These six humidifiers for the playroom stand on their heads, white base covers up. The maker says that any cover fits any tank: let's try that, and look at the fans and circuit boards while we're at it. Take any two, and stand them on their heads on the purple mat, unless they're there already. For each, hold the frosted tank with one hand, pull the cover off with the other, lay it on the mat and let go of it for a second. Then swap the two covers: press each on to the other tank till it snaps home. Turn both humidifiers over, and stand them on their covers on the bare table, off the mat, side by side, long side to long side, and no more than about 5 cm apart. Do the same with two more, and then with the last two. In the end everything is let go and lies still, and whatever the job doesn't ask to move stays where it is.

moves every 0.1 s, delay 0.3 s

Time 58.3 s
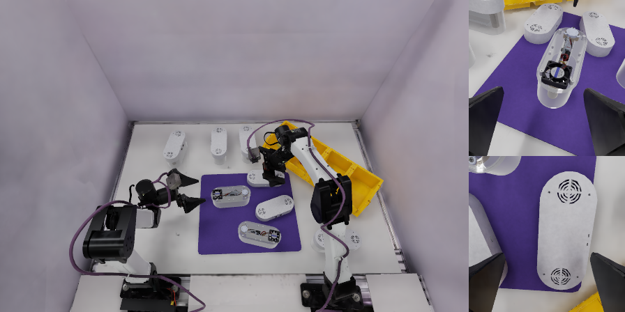C556 R532726377448585493492504600090 L468715356592504538539491408086

R497510511503504498500 L496497499500496497500
R497507509502503499500 L497499498500497497500
R497505508502503499500 L497500498
R498503507502502499500 L498501498
R498501508503502499500 L497502498
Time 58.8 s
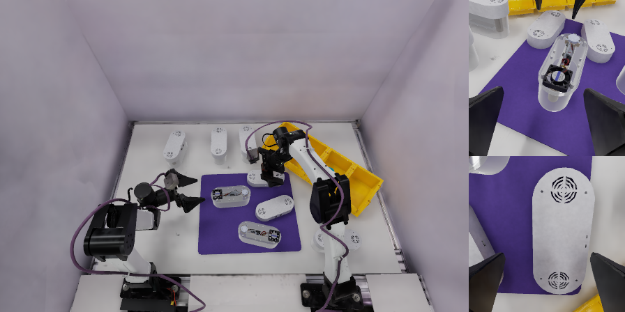C556 R532730378451587495496503600090 L467714356591501541541490409086

R497501507503502500500 L498501499
R497501507
R498501504
R499500502
hold
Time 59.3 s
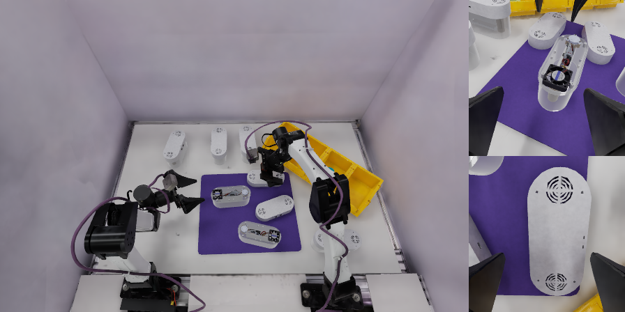C556 R532731379451587497497502600090 L467714356591499542542489410086

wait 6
R500507504
R499514507
R499514507
R499517507
R499514506
